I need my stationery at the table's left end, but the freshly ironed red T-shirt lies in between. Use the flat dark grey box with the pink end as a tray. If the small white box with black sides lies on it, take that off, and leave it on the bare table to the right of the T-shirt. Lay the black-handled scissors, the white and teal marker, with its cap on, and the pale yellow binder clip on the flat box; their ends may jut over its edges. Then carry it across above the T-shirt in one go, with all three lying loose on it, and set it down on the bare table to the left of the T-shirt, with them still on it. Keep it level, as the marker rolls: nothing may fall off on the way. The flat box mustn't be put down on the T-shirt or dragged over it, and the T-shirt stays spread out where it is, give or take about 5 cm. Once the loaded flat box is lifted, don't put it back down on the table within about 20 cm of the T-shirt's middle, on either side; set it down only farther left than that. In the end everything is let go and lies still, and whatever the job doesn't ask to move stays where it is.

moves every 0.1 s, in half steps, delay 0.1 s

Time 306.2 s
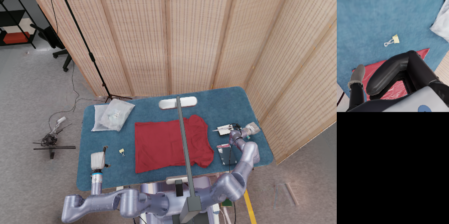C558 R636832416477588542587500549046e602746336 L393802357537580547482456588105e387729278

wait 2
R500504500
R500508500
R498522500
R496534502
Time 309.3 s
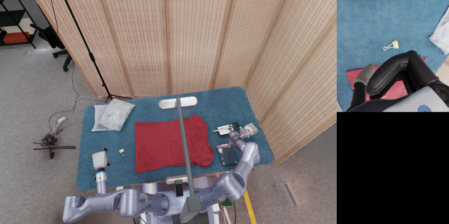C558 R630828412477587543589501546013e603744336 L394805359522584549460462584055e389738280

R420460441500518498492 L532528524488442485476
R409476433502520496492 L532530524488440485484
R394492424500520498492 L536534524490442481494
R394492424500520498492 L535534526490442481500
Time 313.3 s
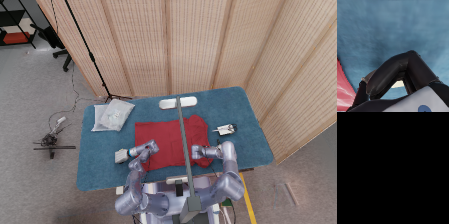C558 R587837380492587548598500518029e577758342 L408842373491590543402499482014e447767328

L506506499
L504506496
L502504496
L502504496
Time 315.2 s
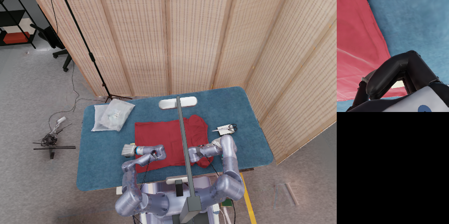C558 R566822386474588539583500555039e574746350 L432828379514591540405501531014e437767326

R369490538498426498511 L622492546504576502490
R367488539498426500509 L623492548504576500490
R367488539500428500508 L625492548504576500490
R367488537500428500506 L623492548504576500490
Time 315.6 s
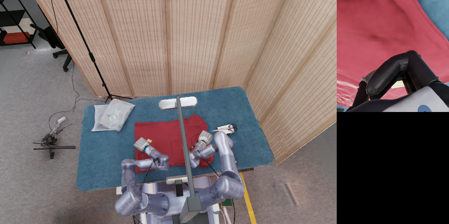C558 R535820394458589517539500592047e567737353 L461828389535590524440501580014e435762330

R367488536500428498505 L623492548504576500490e489452531
R369486538500428498500 L623490548504576500490e488446533
R388490532500438500500 L606490542504566500490
R407490526502448500500 L590490538504556500490
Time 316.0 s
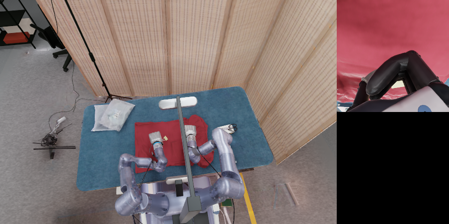C558 R513818400456590499497500600047e565731355 L483828395543590507482501598014e433756333

R444496514500468500500 L553492528504536500490
R469496507500484500500 L530492519504520500490
R492500503500494498500 L507496511502506502490
R496500502 L501494508
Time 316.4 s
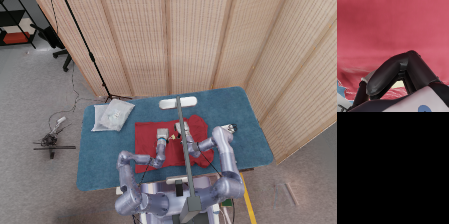C558 R505817402457590492482500598047e565727355 L491828398543590499499501600014e433752335

L497494506
L497492508
L497494508
L497494506
L499496506
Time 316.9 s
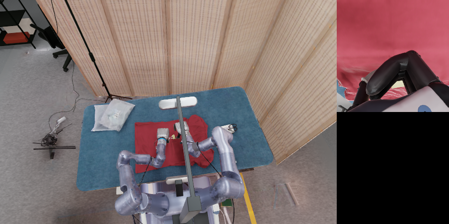C558 R505817402457590492482500598047e565727355 L491827398543590500499501600014e433751336

L500496504
hold
hold
hold
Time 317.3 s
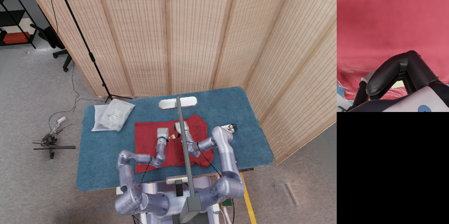C558 R505817402457590492482500598047e564728355 L491827399543590500499500600014e433751336

hold
R496500498
R492500497
R480510498
R470520497
R475534493
R484544496
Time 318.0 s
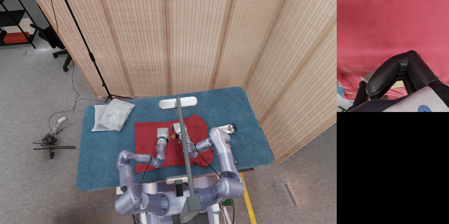C558 R501821402457590492482500598047e561731355 L491827399543590500499500600014e433751336

R494536497
R500526496
R502512500500500502460
R502506500500500502460
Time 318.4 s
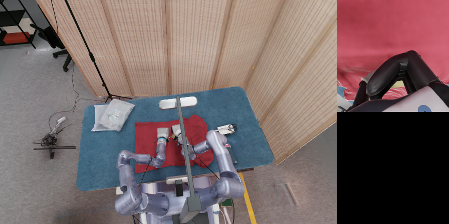C558 R500826402457590492481500598032e559736354 L491827399543590500499500600014e433751336

R502502500500502500472
R502500500500502500474
R502500500498502500474
R502500500498502500474
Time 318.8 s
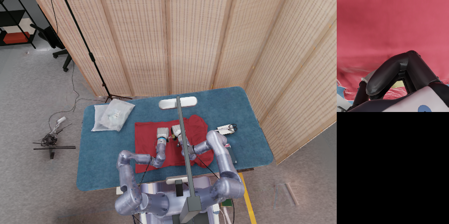C558 R500827401457590492481500598031e559736354 L491827399543590501499500600014e433751336

hold
hold
hold
L500500500500500500523
L500500500500500500523
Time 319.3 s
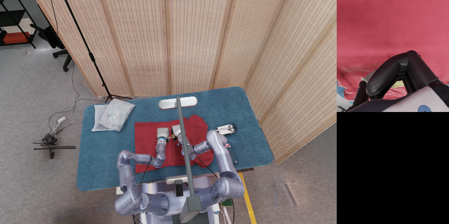C558 R500827401457590492482500598031e559736354 L491827399543590500499500600014e433751336

L500490500500500500515
L498480500500500500505
L480462498500494502521
L462452496500488504521
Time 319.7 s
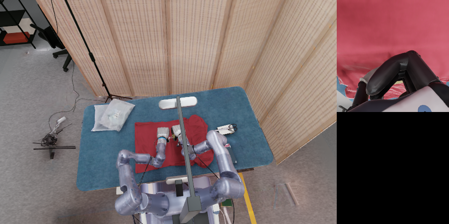C558 R500827401457590492482501598031e559736354 L490823398543590500498501600035e432749336

R500494500 L428466492501476506540
R500488500 L403486487501466510534
R517484494500508500490 L397506483497464510540
R532484487500514500490 L409512486497470508529
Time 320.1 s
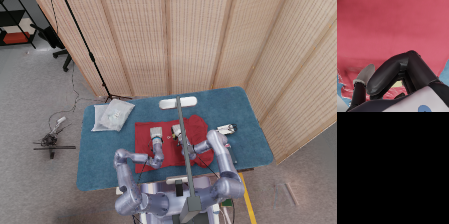C558 R501825401457590493484500599031e560735354 L474819396537593508479500598084e429748336

R567490479500530500490 L441524489497480506516
R596498470500544500490 L466530494500490504505
R619504463500554500490 L491526495
R623504457498558500490 L496518496
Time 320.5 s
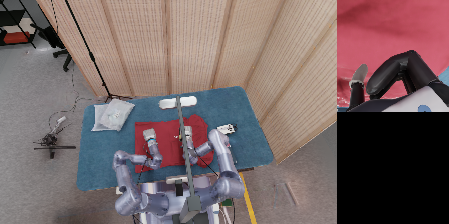C558 R521823395456590508517499599031e563738353 L466823395534594511470499595097e427750334

R630504456498560500490 L500510498
R628504456498558500490 L500508498
R628506454498558498490 L500504498
R628504456498558498490 L500504496
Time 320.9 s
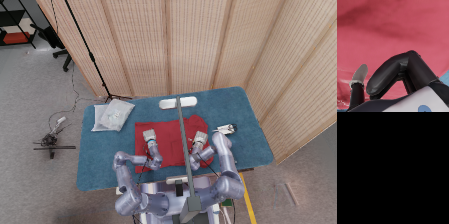C558 R544823389462589523551499586031e569743351 L466824395534594511470499595097e428751334

R628504454498558500490 L498504498
R628502454498558500490 L498504498
R628502454498558500490
R628502456498560500490
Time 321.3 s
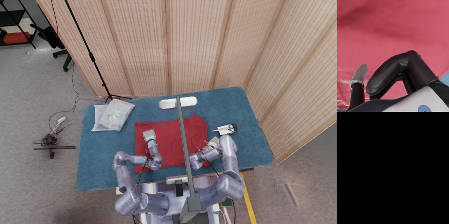C558 R570823380474590536581500559031e578748348 L466824395534594511470499595097e428751334

R627512458498560500490
R627520458500558500490
R609536460500550500490e536496486
R592550466500544500490e521500490
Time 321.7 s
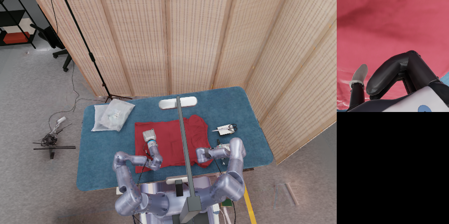C558 R595827373491589544598500522031e588750343 L466824395534594511470499595097e428751334

R555554478498526502490
R530552485498514502490
R509538491
R503522494
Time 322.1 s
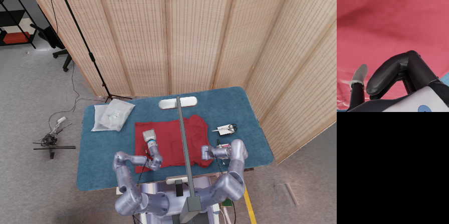C558 R603836370496590544600500509031e589751342 L466824395534594511470499595097e428751334

R500508498500500500514
R500502496500500500511
R500498496500500500525e495488509
R500498496500500500518e493486511
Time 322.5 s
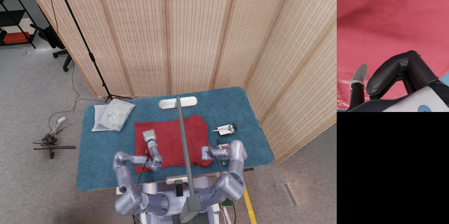C558 R604836370496590544600500509041e588752342 L466824395534594511470499595097e428751334

R498500500498500500511
R498502500498500500505
hold
R496502498
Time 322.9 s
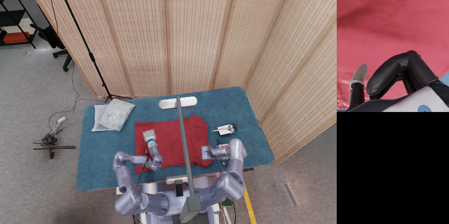C558 R604836370497590544600499509045e588751343 L466824395534594511470499595097e428751334

hold
hold
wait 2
R500488502
R502476502500498500500
